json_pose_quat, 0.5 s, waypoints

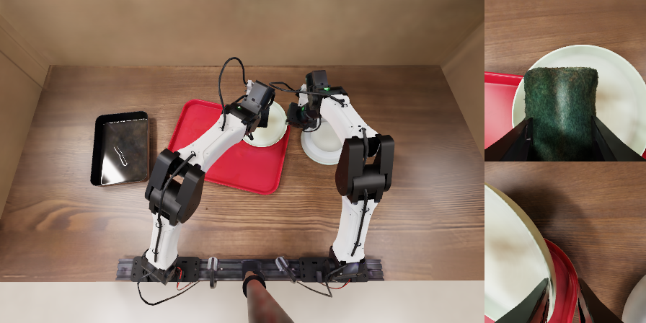R 483 -146 43, 20 31 -93, -9 -94 -33, 22. L 486 -16 104, 59 -12 -80, -14 -99 4, 44. Camera 29 20 866, 35 0 -94, 0 -100 0
{"right": {"position": [0.483, -0.146, 0.043], "rotation": [0.163, -0.980, 0.061, -0.092], "gripper": 0.022}, "left": {"position": [0.486, -0.016, 0.104], "rotation": [0.042, 0.947, -0.062, 0.312], "gripper": 0.044}}

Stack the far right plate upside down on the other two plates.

{"right": {"position": [0.480, -0.139, 0.037], "rotation": [0.161, -0.981, 0.059, -0.087], "gripper": 0.019}, "left": {"position": [0.492, -0.016, 0.043], "rotation": [0.031, 0.947, -0.066, 0.311], "gripper": 0.037}}
